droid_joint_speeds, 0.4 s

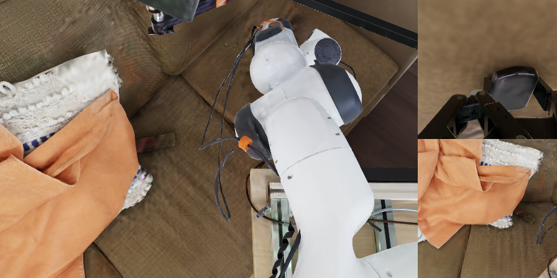R joints -71 94 -23 -63 95 162 -80, 695 -25 159, 39 10 -92, -24 97 0, 54. Camera -24 213 1424, 36 1 -93, 1 -100 0

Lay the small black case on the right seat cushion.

[0.01, 0.00, -0.01, -0.01, -0.02, 0.00, 0.03, 0.22]
